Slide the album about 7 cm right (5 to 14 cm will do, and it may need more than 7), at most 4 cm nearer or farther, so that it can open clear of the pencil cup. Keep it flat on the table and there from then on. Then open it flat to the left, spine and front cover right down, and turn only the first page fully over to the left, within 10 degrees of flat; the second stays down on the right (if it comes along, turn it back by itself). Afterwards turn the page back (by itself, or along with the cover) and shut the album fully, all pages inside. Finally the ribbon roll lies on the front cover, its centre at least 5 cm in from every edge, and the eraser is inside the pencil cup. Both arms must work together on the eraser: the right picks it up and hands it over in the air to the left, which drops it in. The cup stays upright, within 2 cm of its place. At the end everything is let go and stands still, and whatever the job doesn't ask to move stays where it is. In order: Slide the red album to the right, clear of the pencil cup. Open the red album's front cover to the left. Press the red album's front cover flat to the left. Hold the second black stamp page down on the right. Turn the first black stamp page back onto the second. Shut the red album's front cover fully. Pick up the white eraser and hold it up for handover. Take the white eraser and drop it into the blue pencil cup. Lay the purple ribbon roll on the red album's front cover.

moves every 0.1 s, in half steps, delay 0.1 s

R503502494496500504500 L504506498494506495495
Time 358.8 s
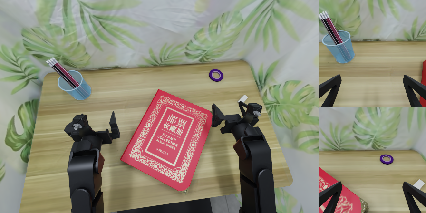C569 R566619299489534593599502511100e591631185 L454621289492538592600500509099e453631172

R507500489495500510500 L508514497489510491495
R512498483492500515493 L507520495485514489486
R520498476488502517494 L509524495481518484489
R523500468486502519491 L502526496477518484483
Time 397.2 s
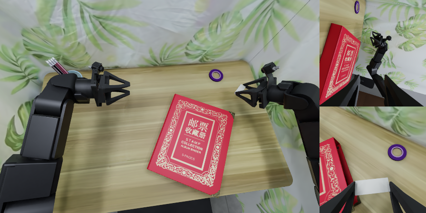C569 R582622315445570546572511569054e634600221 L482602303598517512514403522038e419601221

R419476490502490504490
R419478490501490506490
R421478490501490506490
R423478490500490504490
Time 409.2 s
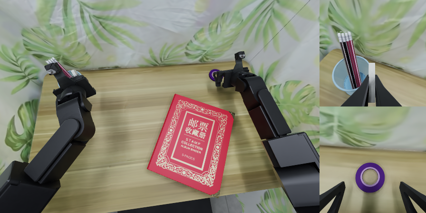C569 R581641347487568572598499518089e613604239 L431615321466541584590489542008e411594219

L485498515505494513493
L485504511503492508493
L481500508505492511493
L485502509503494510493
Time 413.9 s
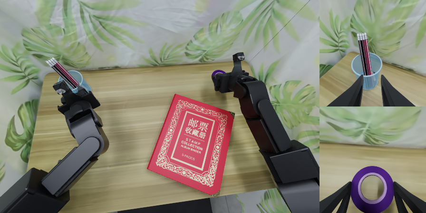C569 R570630332486568572598499520067e614609231 L434613309452528583587500550027e414599216

R489486445 L510500477
R467490424 L520490478
R477496450 L517490488
R476488454 L513498495
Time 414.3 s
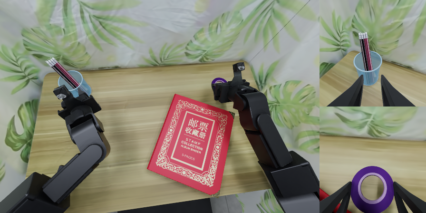C569 R567629323487568572598499518067e614614224 L436613306452529583586499550027e414600214

R476490441 Le507514491
R463494422 Le509518487
R471502447 L498506496
R473494451 L506504499
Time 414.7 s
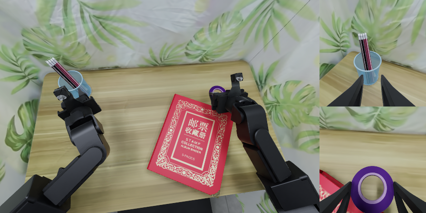C569 R563629312487568573598499518067e614617218 L435613305452529583587500550027e414601213

R476492441 L506500501
R463494422 L504500502
R471500445
R475492449 Le511516489
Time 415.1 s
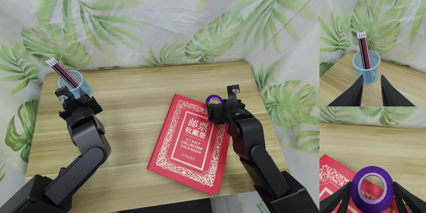C569 R559629302487567573598499519067e613620211 L436613305453529583587500550027e415602213

R478492440 Le511516489
R464496420 L496510496
R471500445 L496504500
R475498451e484516462
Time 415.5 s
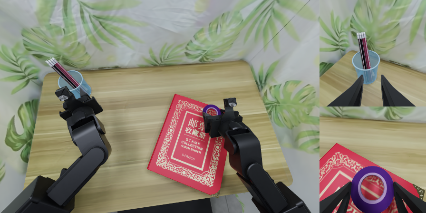C569 R554629291487568573598499519067e611622205 L436613305452528583587499550027e416604212

R480500442
R471508429
R482528454 Le507512491
R494538483 Le509512491
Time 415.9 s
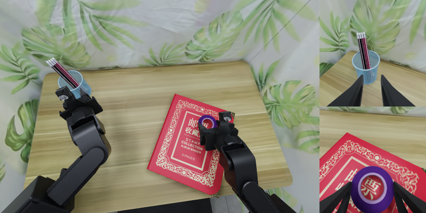C569 R551630283487566574598498518067e609625198 L436612305452528583587500549027e416604212

R501542490 L502506498
R503538490494500499490 L506502501
R501524492 L504498500
R501518494
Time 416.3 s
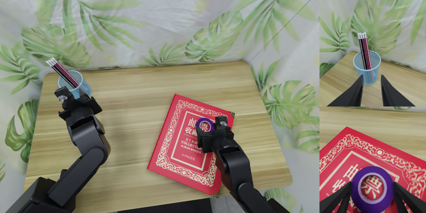C569 R550635283487566574598499518067e609625195 L436613305452528583587500550027e416605211

R501514492496500500522
R501510492496500500522
R499506494498500502516
R501504494
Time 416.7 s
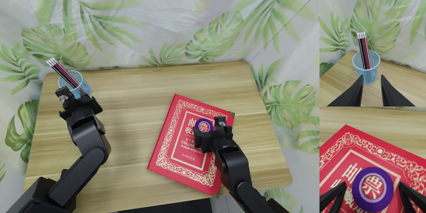C569 R550637283487566574598499518087e609625195 L436613305452529583587500550027e416605211

R501504494
R501504494
hold
R503474490
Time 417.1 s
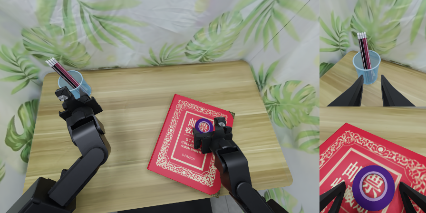C569 R550638282487567573598499519088e608625194 L436613305452528583587500550027e416605210

R504446484
R503446492508500501500
R503450488512500501500
R510458481512500499500 Le507508495
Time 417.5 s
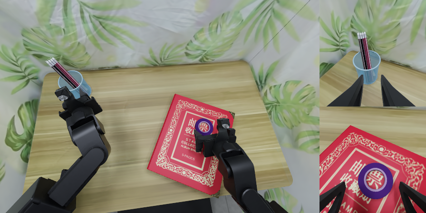C569 R551631279487567573598499518088e609625193 L436613305452528583587500550027e417606210

R505460472512498501500 Le509510495
R508470477508500499500 L500504500
R506474482506500501500
R505480490
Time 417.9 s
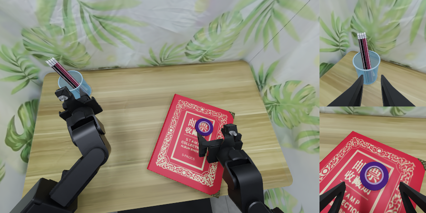C569 R551625275486563576598500518088e610625190 L436613305452528583587500550027e417606210

R507486491506498499500
R509486491506500499500
R507486487e506498482
R505484486506500499500
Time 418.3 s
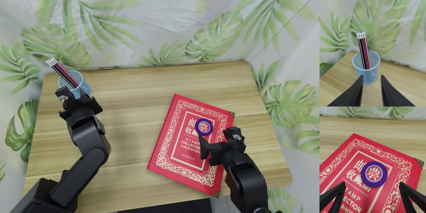C569 R552624273486561578598500518088e610625189 L436613305452528583587500550027e417606210

R505482488506500501500
R505486490
R504486496
R504492498
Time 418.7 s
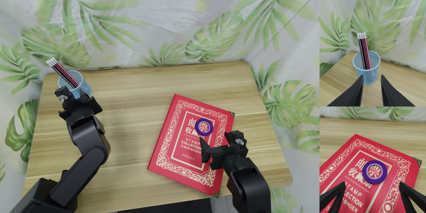C569 R551622271485560578598501519088e611625187 L436613305452528583587500550027e417606210

R506494501
R506494501
R504494500
R504494500
R504496500
R504498500
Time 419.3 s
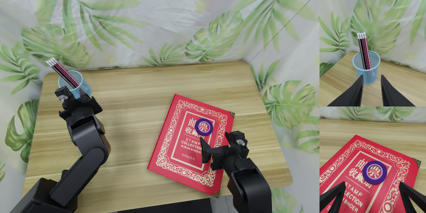C569 R551621271485560579598500519088e611625187 L436613305452528583587500550027e417606210

R504500500
hold
hold
hold
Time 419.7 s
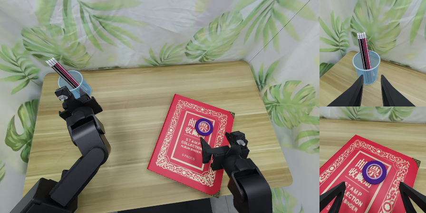C569 R552621271485560579598500519088e611625187 L436613305452528583587500550027e417606210

hold
hold
hold
hold
